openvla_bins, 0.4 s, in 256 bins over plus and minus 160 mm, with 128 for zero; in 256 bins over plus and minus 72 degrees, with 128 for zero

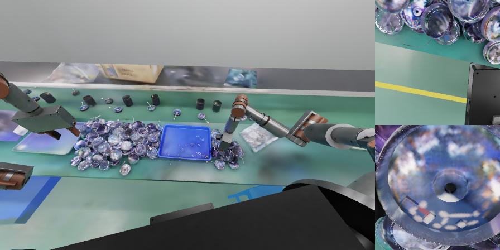R 210 119 763, -2 62 78, 38 -72 58, 62. L -540 42 572, 2 62 79, 98 -17 10, 72. Base. Head -11 52. Camera 755, 0 -62 -78

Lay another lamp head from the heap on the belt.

164 77 176 130 129 127 75 128 128 128 128 128 128 253 128 128 128 128 128
